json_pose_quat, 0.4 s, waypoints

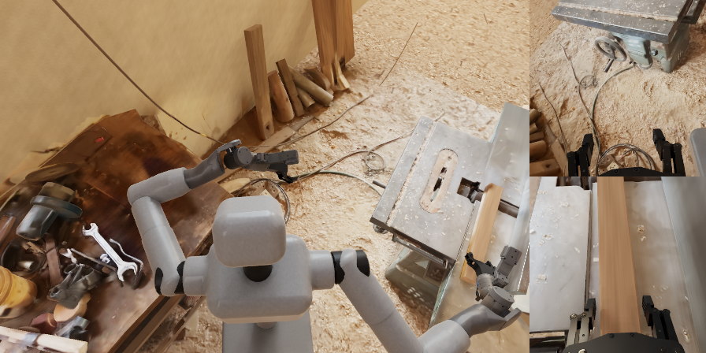R 68 -793 54, 64 -45 -63, -57 -82 0, 56. L 394 -135 228, 19 -75 -63, -95 1 -30, 72. Camera -184 -20 1183, 50 -1 -87, -5 -100 -2
{"right": {"position": [0.068, -0.793, 0.054], "rotation": [0.130, 0.861, -0.271, 0.411], "gripper": 0.056}, "left": {"position": [0.394, -0.135, 0.228], "rotation": [0.191, 0.591, -0.684, 0.384], "gripper": 0.072}}

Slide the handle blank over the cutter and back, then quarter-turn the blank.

{"right": {"position": [0.070, -0.792, 0.054], "rotation": [0.128, 0.861, -0.271, 0.411], "gripper": 0.058}}
